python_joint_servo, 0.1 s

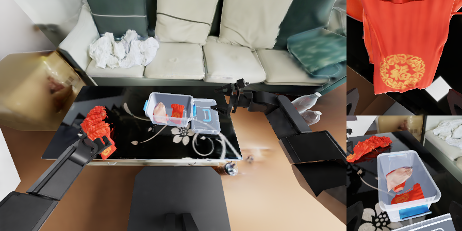R joints -19 32 13 -77 -37 67 20, 543 -166 289, 31 91 -29, 95 -33 0, 99. L joints -13 -38 -9 89 63 43 -48, 364 433 63, 19 5 -98, 67 -74 9, 98. Torso joints 140. Base. Camera 217 27 696, 50 1 -86, 0 -100 -1
right.servo_j([-0.332, 0.558, 0.231, -1.342, -0.643, 1.169, 0.343])
right.gripper.move(0.099)
left.servo_j([-0.222, -0.661, -0.154, 1.554, 1.097, 0.747, -0.835])
left.gripper.move(0.098)
torso.move(0.140)
base.move(0.000, 0.000, 0.000)

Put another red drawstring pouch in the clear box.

left.servo_j([-0.213, -0.654, -0.154, 1.527, 1.097, 0.731, -0.827])
left.gripper.move(0.100)
